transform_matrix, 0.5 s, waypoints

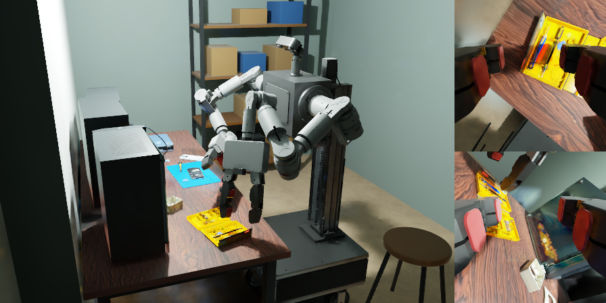R 434 138 145, 49 87 -8, 54 -23 81, 106. L 426 404 89, 22 31 -92, 54 -83 -15, 106. Camera 935 1680 852, -32 -88 -34, -94 34 0
right matrix: -0.682 0.544 0.488 0.434 0.438 -0.230 0.869 0.138 0.585 0.807 -0.081 0.145; gripper: 0.106
left matrix: 0.810 0.543 0.221 0.426 0.469 -0.826 0.312 0.404 0.351 -0.149 -0.924 0.089; gripper: 0.106

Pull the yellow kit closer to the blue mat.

right matrix: 0.003 0.789 0.614 0.467 0.277 -0.591 0.758 0.219 0.961 0.168 -0.220 0.087
left matrix: 0.811 0.542 0.222 0.426 0.468 -0.827 0.311 0.404 0.352 -0.148 -0.924 0.089
